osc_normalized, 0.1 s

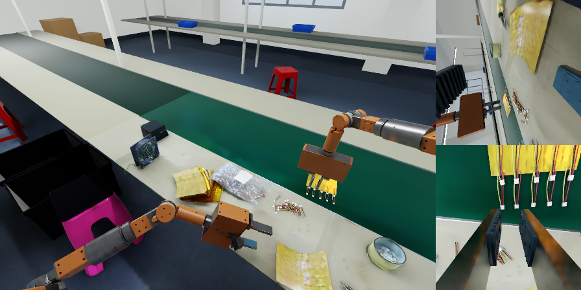R 610 -377 60, 0 0 -100, -52 -86 0, 18. L 379 -121 86, -12 -93 -34, 4 34 -94, 88. Base. Camera 57 0 686, 79 0 -61, 0 -100 -1

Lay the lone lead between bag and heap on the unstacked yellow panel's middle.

[-0.028, 0.163, 0.000, 0.001, 0.003, -0.055, 0.58, 0.040, 0.098, 0.068, -0.006, 0.004, 0.076, -1.00, 0.000, 0.000, 0.000]
